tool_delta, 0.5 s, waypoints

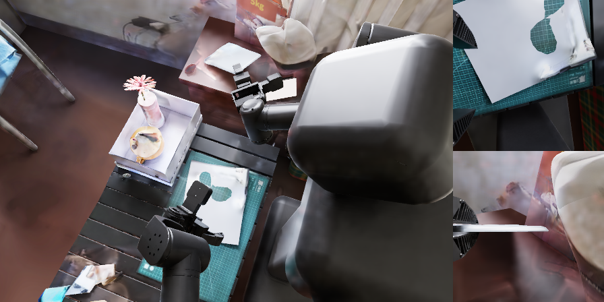R 40 1012 772, -18 39 91, 29 90 -33, 8. L -48 976 170, 39 91 14, 79 -25 -56, 73. Camera 1102, 0 92 40, 100 0 0

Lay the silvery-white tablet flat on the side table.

R496521517490500506515 L500500500500500500499
